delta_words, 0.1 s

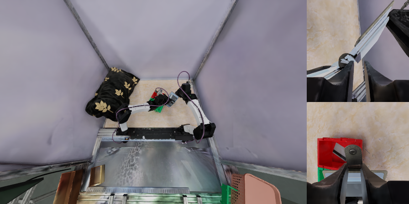R 215 726 510, -4 62 78, 80 49 -35, 20. L 150 766 447, 69 35 63, 51 -85 -8, 16. Camera 972, -3 87 49, 100 4 0

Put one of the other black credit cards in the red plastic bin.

R right 0 tipaway 0 close 20 L right 1 up 6 away 2 tipaway 0 close 1
